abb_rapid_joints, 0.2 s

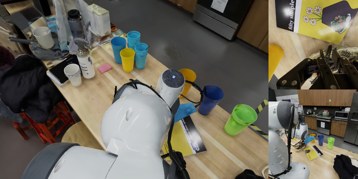R joints 21 -15 8 -154 16 156 -58, 415 227 85, 22 20 -95, -94 31 -15, 24. Camera -2 -39 821, 43 46 -78, 73 -68 0
MoveAbsJ [21.1,-14.8,7.6,-153.7,15.8,156.2,-58.2], vmax, fine, tool0;
g_MoveTo 23.8;

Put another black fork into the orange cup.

MoveAbsJ [20.4,-15.0,9.4,-157.8,14.0,162.4,-55.7], vmax, fine, tool0;
g_MoveTo 23.1;
